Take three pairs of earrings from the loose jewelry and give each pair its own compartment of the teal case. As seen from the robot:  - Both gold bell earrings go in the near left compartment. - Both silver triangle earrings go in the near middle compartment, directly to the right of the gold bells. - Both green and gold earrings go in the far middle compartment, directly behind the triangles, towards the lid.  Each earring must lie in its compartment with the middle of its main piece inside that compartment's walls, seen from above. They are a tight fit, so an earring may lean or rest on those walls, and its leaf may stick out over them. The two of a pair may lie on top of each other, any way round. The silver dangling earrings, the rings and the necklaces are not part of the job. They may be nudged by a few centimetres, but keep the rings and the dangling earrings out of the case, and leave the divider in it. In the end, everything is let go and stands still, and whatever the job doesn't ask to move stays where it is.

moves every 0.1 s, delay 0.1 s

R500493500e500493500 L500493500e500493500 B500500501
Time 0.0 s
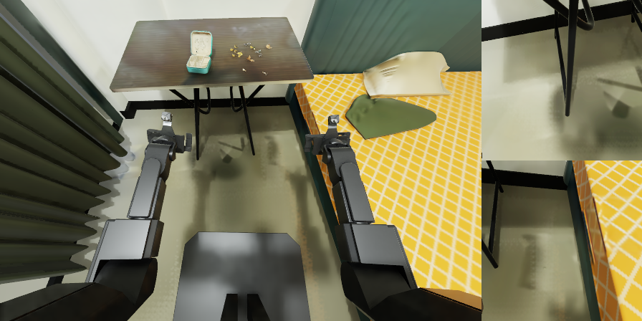C561 R580626348512552585598482497099e582603229 L437629348490555583599517501099e432604231

R500488499e501486500 L501488500e501486501
R500482499e501479500 L501481500e501479501
R500475499e501473500 L501475500e501474500
R500470499e500469500 L501470500e501469500
R500465500e500465500 L500465500e500465500
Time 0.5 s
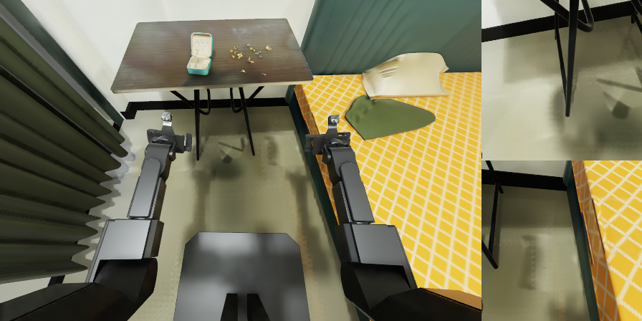C561 R580628350513552584598482496099e582606232 L437630351490555583599517501099e432606234

R500461500e500461500 L500462500e500461500
R500458501e500457500 L501458501e501457500
R500457501e500453499 L500458502e501453500
R501458501e500449499 L499458501e501449500
R502457501e499446499 L497458501e501446499
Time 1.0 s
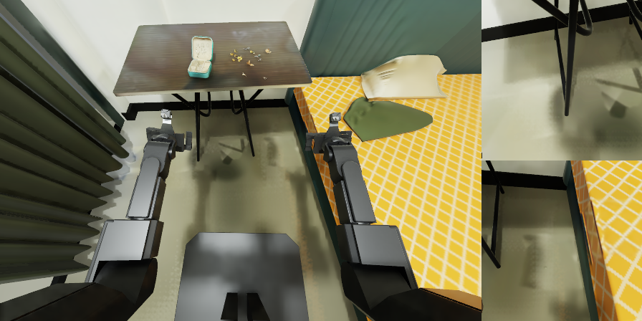C561 R580621350513553584598483495099e582602232 L439624352491556582599516500099e431602235

R502456501e498442499 L498457502e502442499
R501455502e496438499 L498457502e504438499
R501455502e496435499 L499456502e505435499
R501462503e494438499 L498462503e506438499
R502468503e493441499 L498469503e507441499
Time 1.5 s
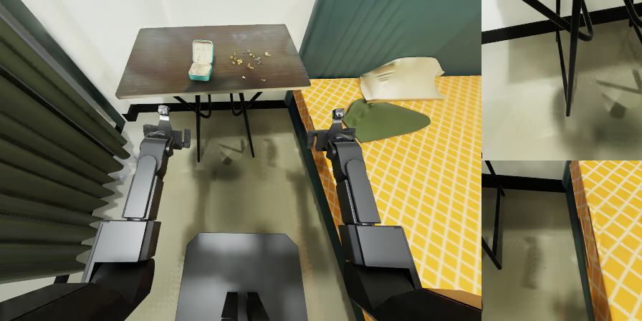C562 R581621346512553584599483497099e586605229 L439623346489556582599517502099e433606230

R502467503e492438499 L498468502e508438499
R502471502e492441499 L498471502e508441499
R502466502e492437499 L498466502e508437499
R502470502e492440498 L498470502e508439499
R502465502e492436498 L498466502e508435499
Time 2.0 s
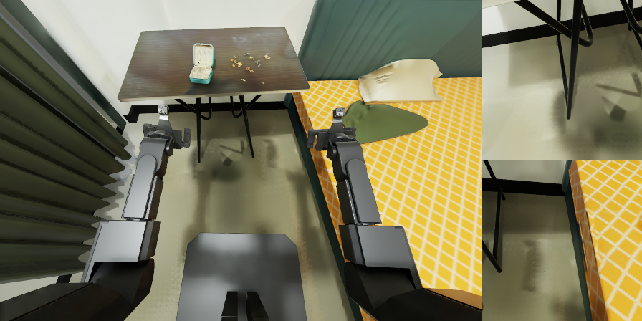C560 R579618350513553584598483496099e583602233 L437620351490556582599517501099e430603235

R502469502e492439499 L498469502e508438499
R502471503e492442499 L498472503e508442499
R502468502e492438498 L498468503e508438499
R502471502e492441499 L498471502e508440499
R502467502e492437498 L498466502e508436499
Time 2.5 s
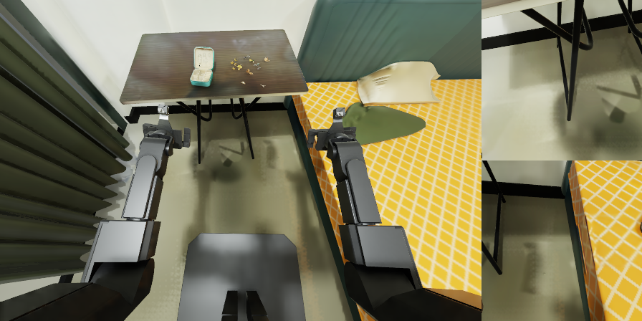C561 R582618349513553584598483495099e585603232 L440621351490555583599517500099e432604235

R502470502e492440498 L498470502e508440499
R502465502e492436499 L498466502e508435499
R503469502e492439498 L498470502e508438499
R502471503e492442498 L498472503e508442499
R503468502e492438498 L498469502e508437499
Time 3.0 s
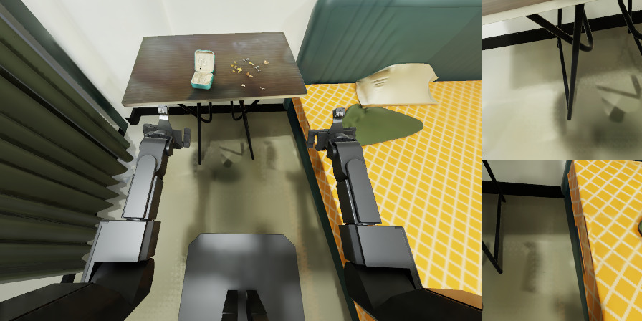C561 R580617350512552584598483496099e584602232 L438619350490555583599517501099e431602234

R502471502e492441499 L498470502e508440499
R502466502e492437499 L498466502e508436499
R502470502e492440499 L498470502e508439499
R502466502e492436499 L498466502e508436499
R503469502e492439499 L498470502e508439499
